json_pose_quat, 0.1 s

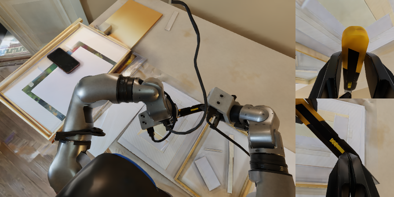R 360 -51 124, 7 69 -72, 98 7 17, 0. L 295 20 96, 37 -13 -92, 64 75 15, 26. Camera 105 -8 606, 35 23 -91, 56 -83 0
{"right": {"position": [0.360, -0.051, 0.124], "rotation": [0.214, -0.609, -0.701, -0.304], "gripper": 0.000}, "left": {"position": [0.295, 0.020, 0.096], "rotation": [0.199, 0.351, 0.915, 0.003], "gripper": 0.026}}

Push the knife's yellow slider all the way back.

{"right": {"position": [0.361, -0.051, 0.115], "rotation": [0.214, -0.611, -0.700, -0.302]}, "left": {"gripper": 0.000}}
